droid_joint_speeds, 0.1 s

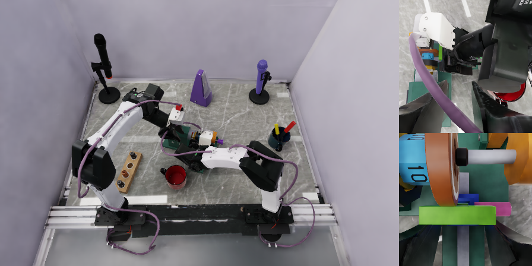R joints 61 111 66 -31 47 70, 272 -28 41, 73 -20 -65, -27 -96 0, 59. L joints -24 99 89 -69 58 75, 269 60 225, -24 -83 -51, -96 27 1, 35. Camera -165 17 978, 51 -4 -86, -2 -100 3

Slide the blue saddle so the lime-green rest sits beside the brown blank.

[0.00, -0.01, 0.02, -0.02, -0.08, -0.01, 0.33, 0.00, 0.00, 0.00, 0.00, 0.00, 0.00, 0.60]
